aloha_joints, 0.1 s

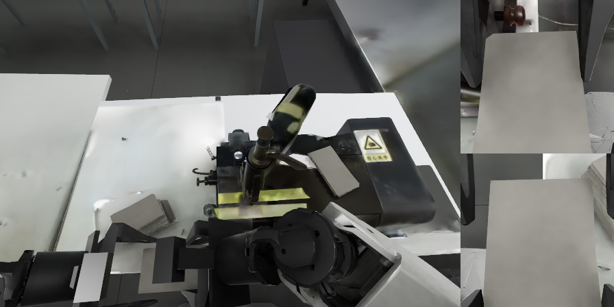R joints -10 -37 47 119 2 -39 54, 328 51 207, -7 71 -70, 100 6 -4, 62. L joints -18 45 -15 -122 3 16 58, 324 111 207, 6 -80 -59, -100 -4 -4, 80. Camera 320 -10 587, 48 -1 -88, -1 -100 1
[-0.322, 0.793, -0.255, -2.131, 0.053, 0.275, 1.018, 0.89, -0.168, -0.640, 0.822, 2.081, 0.043, -0.685, 0.950, 0.69]

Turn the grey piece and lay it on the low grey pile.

[-0.331, 0.800, -0.238, -2.129, 0.061, 0.267, 1.027, 0.90, -0.161, -0.659, 0.809, 2.086, 0.033, -0.671, 0.955, 0.64]
